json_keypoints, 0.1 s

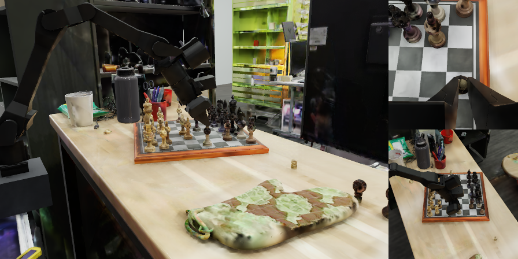R 481 -169 90, 50 -18 -85, -34 -94 0, 7. Camera -15 -892 324, 51 81 -28, 84 -54 -1
{"arm": {"points": [422.0, -147.4, 192.2, 486.0, -156.5, 90.3, 476.8, -181.7, 90.3]}}

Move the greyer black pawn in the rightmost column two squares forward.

{"arm": {"points": [422.1, -147.4, 192.1, 488.8, -149.3, 90.1, 474.3, -189.0, 90.2]}}
